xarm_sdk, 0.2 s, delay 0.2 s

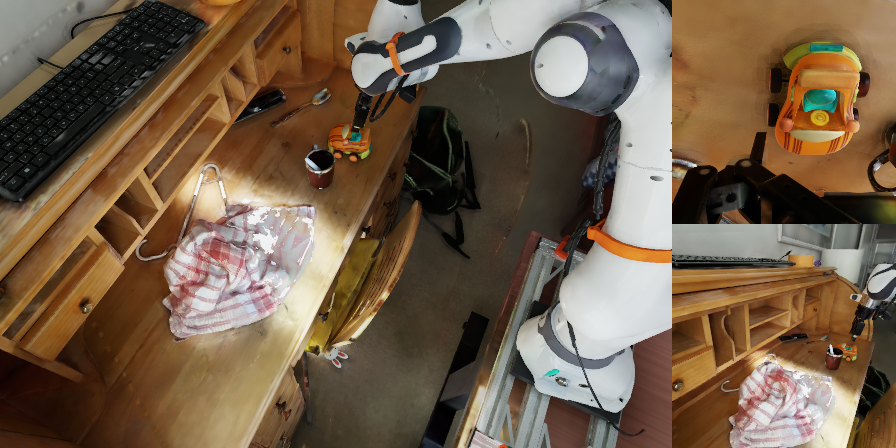R 608 -323 281, 20 6 -98, -30 95 0, 88. Camera 276 424 1113, 24 -46 -86, -88 -47 0
arm.set_servo_cartesian([608.3, -323.3, 280.6, 180.0, 11.9, -162.3])
arm.set_gripper_position(849)

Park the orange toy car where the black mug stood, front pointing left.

arm.set_servo_cartesian([603.4, -322.7, 280.3, 179.8, 11.7, -162.1])
arm.set_gripper_position(846)
